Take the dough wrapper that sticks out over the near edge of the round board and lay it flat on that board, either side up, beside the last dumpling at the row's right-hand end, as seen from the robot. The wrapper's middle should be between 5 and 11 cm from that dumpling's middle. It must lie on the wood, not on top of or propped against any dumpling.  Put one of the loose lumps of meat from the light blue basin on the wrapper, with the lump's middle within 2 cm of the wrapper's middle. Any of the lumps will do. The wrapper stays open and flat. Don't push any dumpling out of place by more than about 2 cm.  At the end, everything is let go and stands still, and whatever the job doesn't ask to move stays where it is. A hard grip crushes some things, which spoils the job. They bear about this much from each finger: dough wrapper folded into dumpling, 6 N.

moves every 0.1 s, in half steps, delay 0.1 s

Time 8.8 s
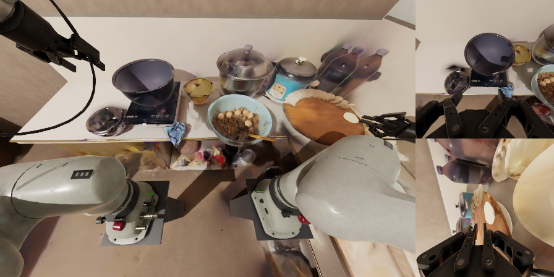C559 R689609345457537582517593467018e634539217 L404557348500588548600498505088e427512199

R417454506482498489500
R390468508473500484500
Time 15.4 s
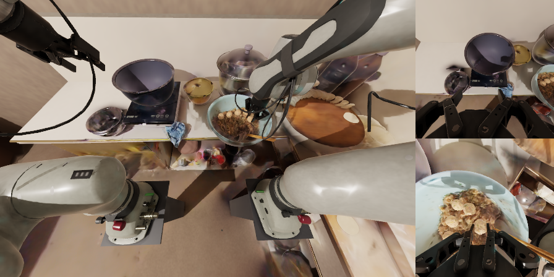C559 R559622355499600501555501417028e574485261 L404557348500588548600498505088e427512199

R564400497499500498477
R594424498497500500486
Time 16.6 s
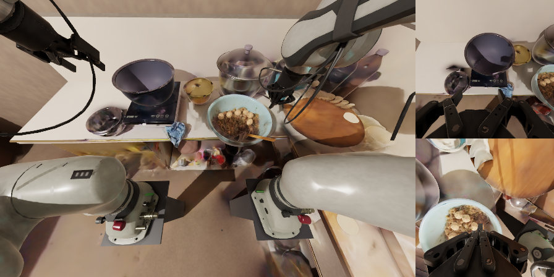C559 R576603356499600500555500417000e577486246 L404557348500588548600498505088e427512199

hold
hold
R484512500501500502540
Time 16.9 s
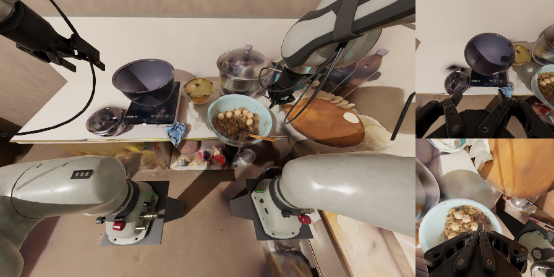C559 R577603356499600500556500417000e577486246 L404557348500588548600498505088e427512199

R469524501501500502540
R446548502500502500540
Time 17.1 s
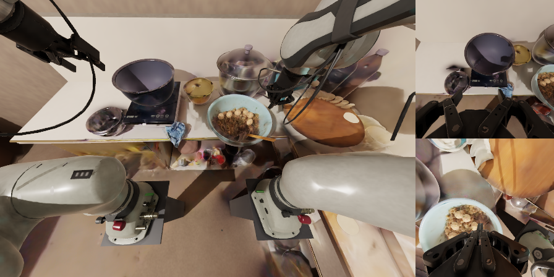C559 R576603356499600500556500417003e577486246 L404557348500588548600498505088e427512199

R436564506500502500540
R444576506498500501540
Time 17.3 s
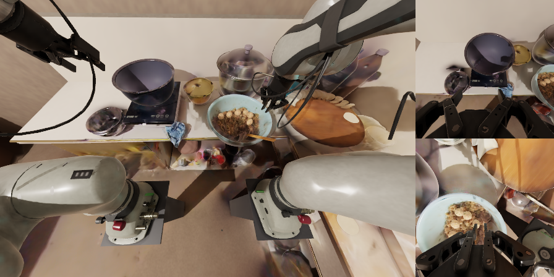C559 R569609355499600500555501417025e577486250 L404557348500588548600498505088e427512199

R460578503498500501533
R479570503500500500524
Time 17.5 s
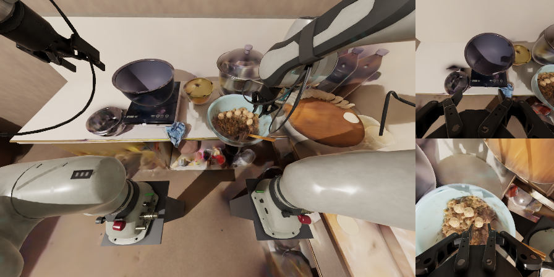C559 R563617355499600500555500417042e575485257 L404557348500588548600498505088e427512199

R482564500501500502515
R492550499501502502507
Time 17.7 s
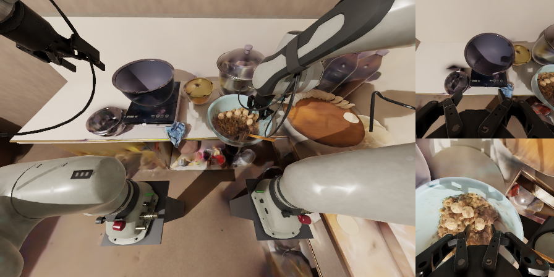C559 R562623356499600499556500417055e574485263 L404557348500588548600498505088e427512199

R496540501
R496526501
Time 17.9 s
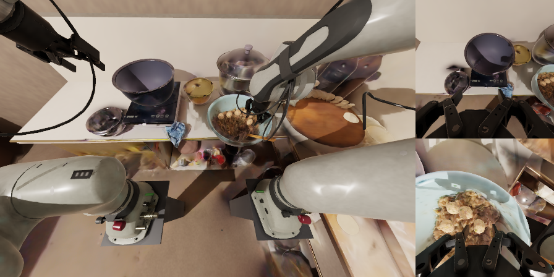C559 R561629355499600500555501417062e573485268 L404557348500588548600498505088e427512199

R494518500
R497508500
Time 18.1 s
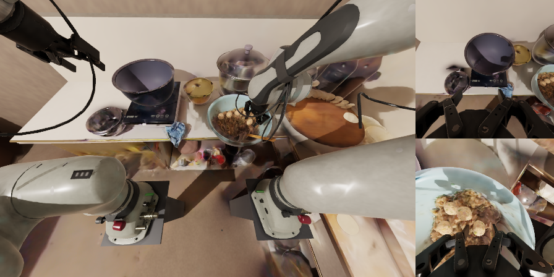C559 R560632355499600500555501417062e573485271 L404557348500588548600498505088e427512199

R498504501
hold
